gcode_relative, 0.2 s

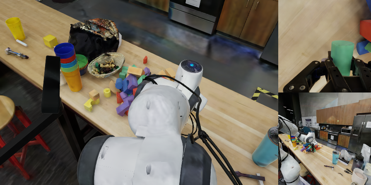R 401 84 70, 10 6 -99, 85 52 12, 33. Camera -192 -6 863, 62 28 -73, 41 -91 0

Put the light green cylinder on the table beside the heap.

G91 G1 X0.0 Y0.0 Z0.0 A0.0 B0.0 C0.0 S0.0
